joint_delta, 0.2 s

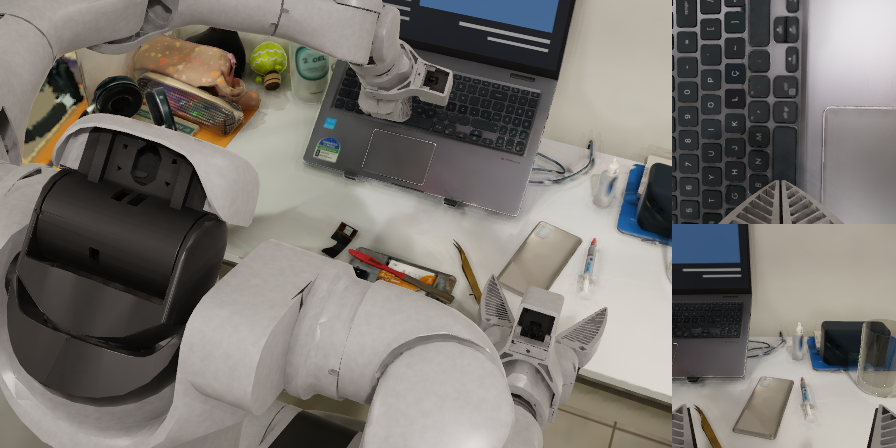R joints -142 3 8 -166 4 -24 8, 360 -248 184, 94 3 -35, 2 -100 -1, 119. L joints -21 18 109 -78 -36 56 -18, 732 58 93, 58 1 -81, -81 -3 -58, 0. Camera -361 -288 1009, 64 27 -72, 39 -92 0

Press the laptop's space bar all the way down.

L506496501511504493502500
